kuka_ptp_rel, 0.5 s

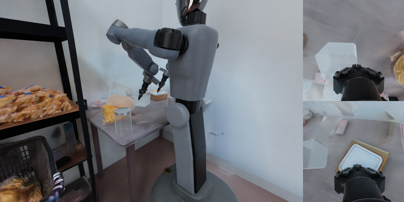R joints -114 -43 42 96 125 -19 -9, 511 -297 74, 30 31 -90, 30 -93 -22, 0. L joints 136 82 -83 -105 7 34 59, 466 0 68, 45 11 -88, -34 94 -6, 2. Camera -383 712 397, 67 -68 -30, -72 -70 0

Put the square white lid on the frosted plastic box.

R: PTP_REL {A1 1.13, A2 -0.41, A3 0.31, A4 -1.34, A5 0.30, A6 -2.17, A7 -1.07}
L: PTP_REL {A1 -0.02, A2 -0.03, A3 0.06, A4 -0.05, A5 0.00, A6 0.03, A7 -0.05}
L: GRIP(36.4)
